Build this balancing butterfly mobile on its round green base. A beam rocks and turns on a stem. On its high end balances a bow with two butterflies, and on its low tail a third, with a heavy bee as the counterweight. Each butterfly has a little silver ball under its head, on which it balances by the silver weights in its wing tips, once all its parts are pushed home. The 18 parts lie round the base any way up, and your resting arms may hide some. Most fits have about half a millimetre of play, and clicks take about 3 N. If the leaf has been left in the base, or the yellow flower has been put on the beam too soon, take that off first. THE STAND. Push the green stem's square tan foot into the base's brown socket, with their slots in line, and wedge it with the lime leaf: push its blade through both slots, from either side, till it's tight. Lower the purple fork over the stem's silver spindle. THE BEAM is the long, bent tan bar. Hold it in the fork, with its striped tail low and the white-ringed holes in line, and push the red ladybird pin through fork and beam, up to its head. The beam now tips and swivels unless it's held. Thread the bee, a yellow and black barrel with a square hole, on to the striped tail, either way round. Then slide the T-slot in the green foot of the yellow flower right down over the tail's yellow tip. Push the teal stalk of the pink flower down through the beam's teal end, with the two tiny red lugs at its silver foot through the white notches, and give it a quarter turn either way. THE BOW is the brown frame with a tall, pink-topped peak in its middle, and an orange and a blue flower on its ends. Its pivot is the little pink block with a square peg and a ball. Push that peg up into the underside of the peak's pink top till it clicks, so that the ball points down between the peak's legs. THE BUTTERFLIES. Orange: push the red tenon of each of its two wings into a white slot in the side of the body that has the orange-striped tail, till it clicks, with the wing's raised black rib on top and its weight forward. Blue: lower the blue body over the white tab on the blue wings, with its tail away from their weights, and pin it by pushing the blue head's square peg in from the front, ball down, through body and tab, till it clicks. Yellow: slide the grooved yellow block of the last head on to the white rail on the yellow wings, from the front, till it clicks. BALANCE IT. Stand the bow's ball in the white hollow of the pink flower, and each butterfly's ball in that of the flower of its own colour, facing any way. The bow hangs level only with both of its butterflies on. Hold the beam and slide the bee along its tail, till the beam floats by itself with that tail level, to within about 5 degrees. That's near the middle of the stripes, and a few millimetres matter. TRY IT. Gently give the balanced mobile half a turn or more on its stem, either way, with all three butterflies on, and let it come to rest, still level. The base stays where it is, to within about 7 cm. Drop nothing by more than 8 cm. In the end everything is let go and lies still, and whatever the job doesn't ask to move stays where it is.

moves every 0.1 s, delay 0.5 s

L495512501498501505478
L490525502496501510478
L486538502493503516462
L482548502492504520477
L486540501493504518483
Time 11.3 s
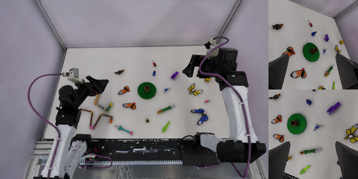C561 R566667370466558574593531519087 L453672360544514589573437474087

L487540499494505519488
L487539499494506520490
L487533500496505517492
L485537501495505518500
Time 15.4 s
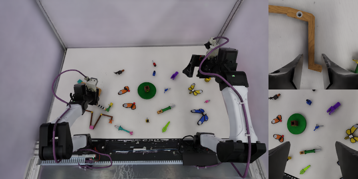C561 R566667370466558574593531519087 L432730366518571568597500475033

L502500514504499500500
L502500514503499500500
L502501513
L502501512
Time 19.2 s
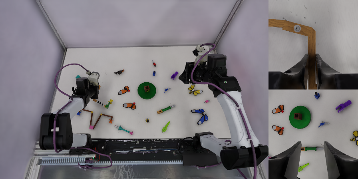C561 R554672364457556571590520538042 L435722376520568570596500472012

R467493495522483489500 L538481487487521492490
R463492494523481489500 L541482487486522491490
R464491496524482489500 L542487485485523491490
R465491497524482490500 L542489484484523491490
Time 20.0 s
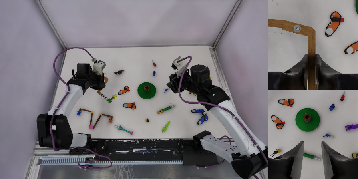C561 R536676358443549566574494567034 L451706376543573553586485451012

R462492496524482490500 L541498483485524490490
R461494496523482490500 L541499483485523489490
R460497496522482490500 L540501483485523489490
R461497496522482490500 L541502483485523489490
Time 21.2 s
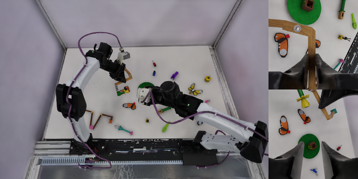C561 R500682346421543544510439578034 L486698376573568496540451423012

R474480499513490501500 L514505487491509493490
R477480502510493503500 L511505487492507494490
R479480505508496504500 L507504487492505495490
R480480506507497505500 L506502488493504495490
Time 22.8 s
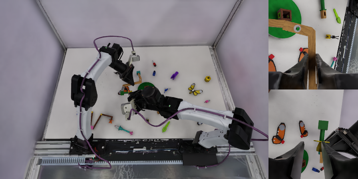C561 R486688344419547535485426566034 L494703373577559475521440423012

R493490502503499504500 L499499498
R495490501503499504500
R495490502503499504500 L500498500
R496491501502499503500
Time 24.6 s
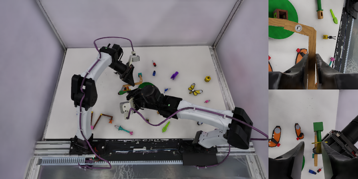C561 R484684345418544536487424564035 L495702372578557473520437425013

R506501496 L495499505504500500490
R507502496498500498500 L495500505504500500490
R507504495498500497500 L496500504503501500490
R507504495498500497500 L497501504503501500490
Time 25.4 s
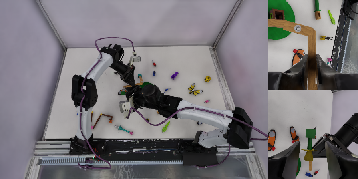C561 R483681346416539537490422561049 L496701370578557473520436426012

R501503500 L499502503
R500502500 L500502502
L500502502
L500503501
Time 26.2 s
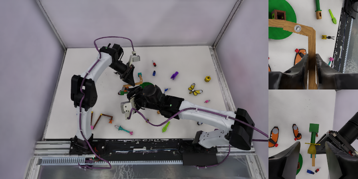C561 R485682344417542536488423562049 L495701371578557473519438424012

L500504500
L500504500
L500503500
L500503500
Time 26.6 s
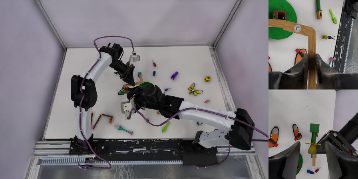C561 R485682344417542536488423562049 L495701371578557474520438424012

L500501499
hold
hold
R492502503500501501500
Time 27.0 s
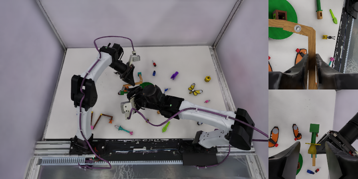C561 R485682344417542536488423562049 L495701371577557474520438424012

R486503505
R483504507499502502500
R483505509
R486503510
R488500509
R488499509
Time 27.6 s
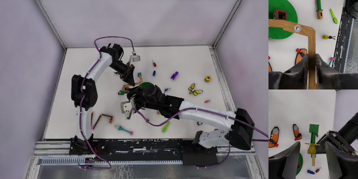C561 R483682344416542535488423563049 L495702371577557473520438424012

R488500508
R488501508
R489501508
R492500507
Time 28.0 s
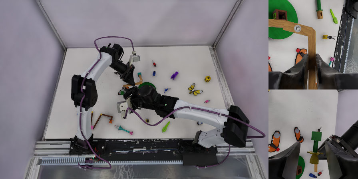C561 R480685345417542535489424564049 L495702371577557473520438424012

R494498506
R496498505
R497498504
R497498504
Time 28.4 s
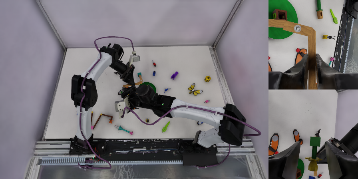C561 R477686347416542536489424564049 L495702371577557473520438424012

R497499504
R497499504
R498500503
hold
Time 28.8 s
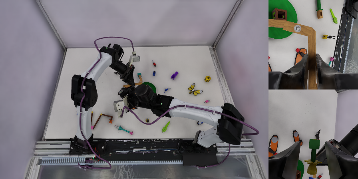C561 R477685347416541536490424564049 L495702371577557473520438425012

hold
R500499500501500499460
R500500500501499499460
R500500500500499499461
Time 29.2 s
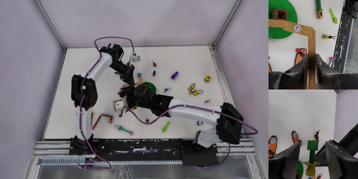C561 R476685348416541537491423564049 L495702371577557473520438425012

R500500500500499499482
R501500500501500499482
R501500500501500499482
hold
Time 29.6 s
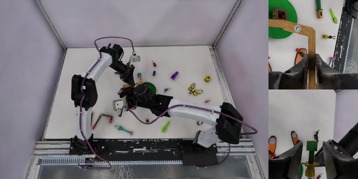C561 R476685348416541537491423563019 L495702371577557473520438425012

hold
hold
hold
R503500501
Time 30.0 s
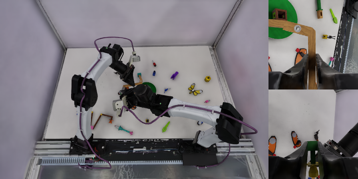C561 R476685348417541537490423563019 L495702371577557473520438425012

R505500502
R508499502
R511499502
R511499501
R513499500
R516498500
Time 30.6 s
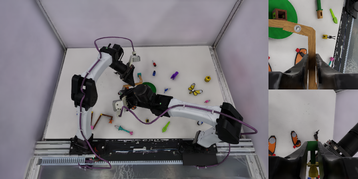C561 R476685348417541537490423563019 L495702371577557473520438425012

R516498500
R518499500
R519500501
R518500501
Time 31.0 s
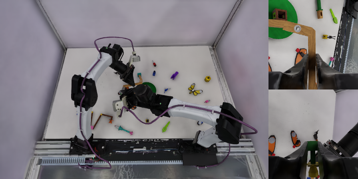C561 R476685348417541537489423562019 L495702371577557473520438424012

R515500500
R513501500
R511501500
R511502500
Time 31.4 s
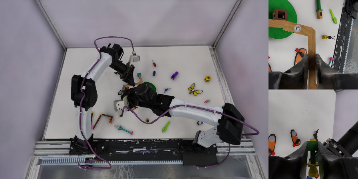C561 R478684348417541537489423563019 L495702371577557473520438425012

R510503499
R509503499
R504502498
R500502498
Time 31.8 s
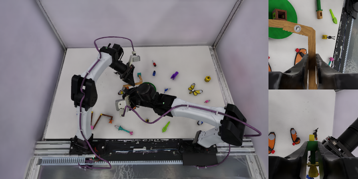C561 R479684348417541537489422562019 L495702371577557473520438425012

R499502499
R498501499
hold
hold
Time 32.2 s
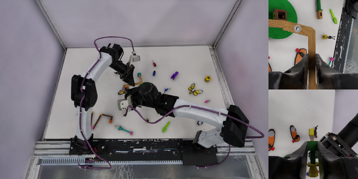C561 R482684348417541538490422562019 L495702371577557473520438424012

hold
R512496497 L492496502502496502490
R526492494 L483492503504492504490
R534497505498506502490 L475489504507488506490
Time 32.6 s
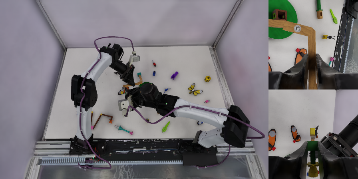C561 R482684348417541537489423563019 L495702371577557473520438424012

R537501518495511504490 L469485508510484507490
R527508521494511503490 L475487511509486506490
R522519526491514504490 L476493512509486506490
R519520528490515506490 L477499513508485507490
R515516526492514507490 L478505511505486507490
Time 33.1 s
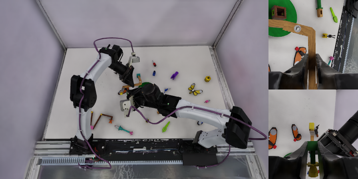C561 R489682349417539539493422563019 L491701369577560478526440425012

R517517531491516507490 L476502512507485508490
R517519533491517508490 L475499515509485507490
R515520530491515506490 L477501513508486507490
R518522533491517506490 L475501514508485507490
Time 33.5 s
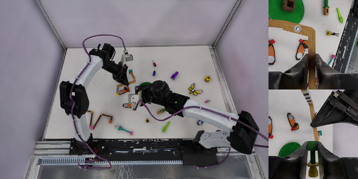C561 R496685355421539546502426567019 L485698370576564490535447423012

R519521535491518507490 L474503515509484507490
R518519531492517506490 L476505514507486506490
R521521534491518507490 L474506514508484507490
R521522535490519507490 L473506517509484507490
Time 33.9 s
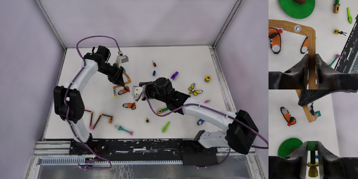C561 R502689365426537556519432571019 L477699370572570503548454425012

R518519531492517506490 L476507515508485507490
R520521534491519507490 L474507516509484507490
R520518536492519508490 L473508518510483507490
R518513534493518507490 L475509516509485506490
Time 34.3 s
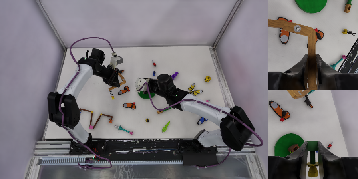C561 R507693373431537562532438572019 L471700371567573513557460428012

R520512537493519508490 L473510517510484507490
R519507540494520509490 L472511520511483507490
R516502538496518509490 L474510518510485507490
R519505541495519508490 L472512519511484507490
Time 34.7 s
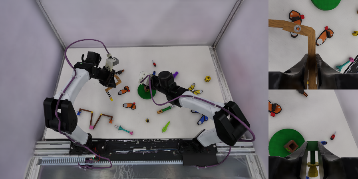C561 R513700381439540568546447572019 L465703371561576524567468433012

R520508541494520508490 L470512521512483507490
R517506537495518507490 L473512519511484506490
R520509538495519508490 L471513520511483507490
R522512538494520508490 L470514522512483507490
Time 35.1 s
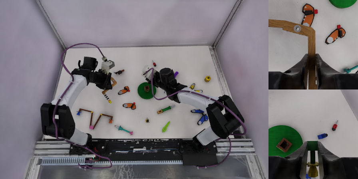C561 R519706390448543574560456567018 L458708371553578535576476439012

R519510535494518507490 L473512521512484506490
R521511539494520507490 L470515521512483507490
R523512538493520507490 L469515523514482507490
R520513533493518506490 L472512522513484506490
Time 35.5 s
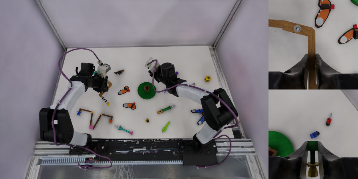C561 R525710400458545579573465559018 L451714372543578545584485447012

R524518533491520506490 L470515522513483506490
R526521533490521506490 L469515524514483507490
R522519530491518505490 L472513523514484506490
R525520532490520506490 L478515521511487505490
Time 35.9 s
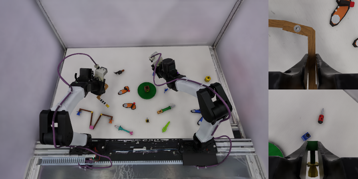C561 R531712411467546583584474548018 L444722372532578553590493456012

R527523531489521506490 L484516522510489503490
R523520528490519505490 L488514521508491502490
R526523529489520505490 L490514517506493501490
R528525528488520505490 L491508516506493501490
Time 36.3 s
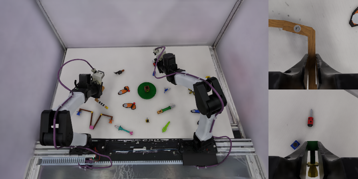C561 R536715420476549584591481537018 L438728372523576560593500464012

R524522526489518505490 L492504516506494501490
R525524524490518504490 L492503513504494501490
R523525517490517503490 L492502512503494500490
R519524516490515503490 L492501511503494500490
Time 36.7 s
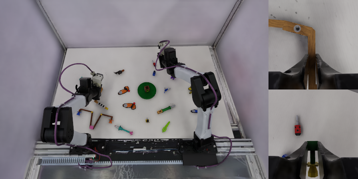C561 R542720430486554583597491522018 L436734374519574564595503468012

R518522514491514502490 L492501510503494500490
R515518508492511501490 L493501510503494500490
R512519503494508499490 L493501509502495500490
R509519499495506498490 L494502508502495501490
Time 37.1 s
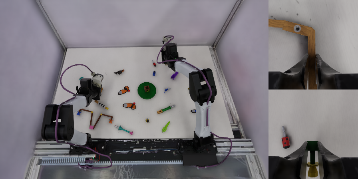C561 R547724439494559581600498509018 L436735375519573566595504468012

R507520500496505498490 L495500506501496501490
R506521500497505498490 L497498505
R506522500497504498490 L499498503
R507521501498504497490 L501498502
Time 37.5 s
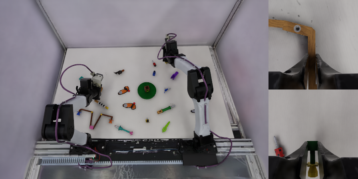C561 R550727442498562578600501502018 L435735376518572567595504470012

R507520501498504497490 L501498502
R506519500498504497490 L501498501
R507518500498504497490 L502498501
R507516499498504497490 L502498501
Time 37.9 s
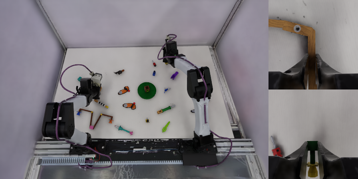C561 R550730442498564577600502501018 L434735377515572568596505474012

R507516499498504497490 L501498501
R507516498497504497490 L501498501
R507517498497504497490 L501498501
R506516498497503498490
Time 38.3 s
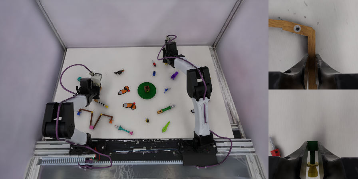C561 R550731442498563577600502501018 L434735377515572568596505474012

R504511498498502498490
R502503499
R501497500
R500497500
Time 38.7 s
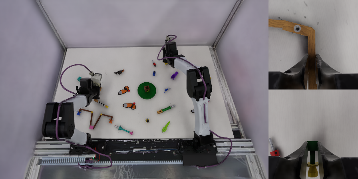C561 R550732442499563577600501500018 L434735378515572568596505474012

R499497500
R499497500
R499497500
R499497500
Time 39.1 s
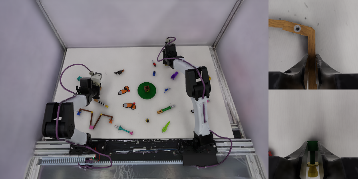C561 R552735442502565576600499498018 L434735378515572568596505474012

R499497500
R499498500
R499497500
R499498500
R499498500
R499498500
R499498500
R499498500
R499498500
R499498500
R499500500 L500502501
R499502500 L500504501
R499503500 L500504501
R499504500 L500505501
R500504500 L500506500
R500504500 L500506500
R500504500 L500506499
R499504500 L500507499
R499504500 L500507498
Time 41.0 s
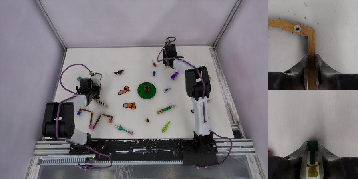C561 R552735442502565576600499498018 L434735378515572568596505474012

R499504500 L500507499
R499503501 L500506498
R500502501 L500505497
L500503497
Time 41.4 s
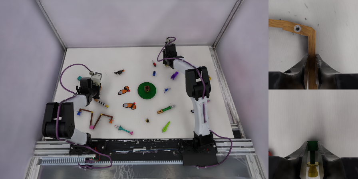C561 R552735442502565576600499498018 L434735378515571569596505474012

L500503497
R500502500 L500504496
R500502500 L500504496
R500502499 L500503497
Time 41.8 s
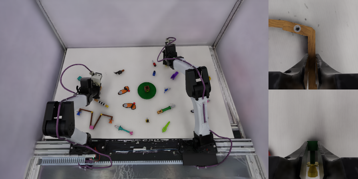C561 R552736442502564576600499498018 L434736379515571569596505474012

L500501498
R500502500
hold
R500502500
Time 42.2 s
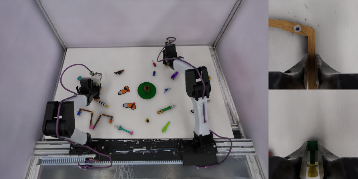C561 R552736442502564577600499498018 L434736378515571568596505474012

hold
hold
hold
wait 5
R500500500500500501528 L500500500500501500514
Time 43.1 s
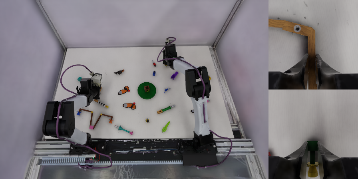C561 R552736442502564577600499498018 L434736378515572568596505474012

R500500500500500501528 L500500500500501500511
R500500500500500501526 L500500500500500500510
hold
hold
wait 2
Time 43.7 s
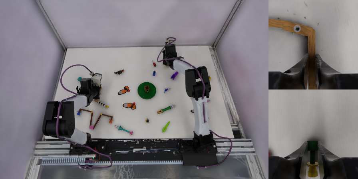C561 R552736442502564576600499498044 L434736378515572568596505474023

R499493497 L498491491
R498487494 L497481482
R499480491 L511479485501500499510
R500473488 L527479495503501498510
R501468487 L534490502502500498508
R508461488501500499500 L541497506500500497500
R514458491 L539495513502497497500
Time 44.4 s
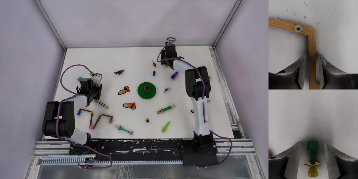C561 R552736442502564576600499498045 L434736376515572568596505473023

R519457493 L539492520504496497500
R522461494 L542486526506495496500
R523465494 L543483530508495495500
R519468493 L543482531509495495500
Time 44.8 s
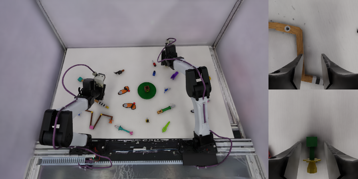C561 R552735439502566575600499498045 L444731374519570568595505468033

R515470492502498498500 L544483530509495495500
R512471492502497499500 L545483528509495495500
R512470493502498499500 L545483528508495495500
R510470494503498499500 L546482528508495494500
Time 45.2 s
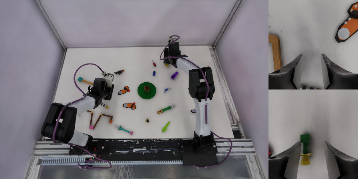C561 R558729439503566575600500496045 L457731377521570568594504467033

R509471495503498498500 L546483529508495494500
R507472495503498498500 L545484527508496494500
R505474495503498499500 L546484527508496494500
R504475495503498499500 L547484526508496495500
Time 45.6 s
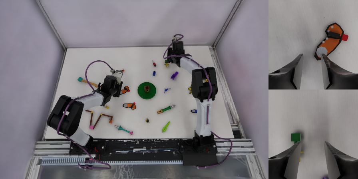C561 R562728438503567575600500496045 L471730382522567571594504467033

R503475495503499499500 L547483526508496494500
R503475496503499499500 L548483525508496494500
R502474496503499499500 L547485524507496495500
R502474496503499499500 L546485524507496495500
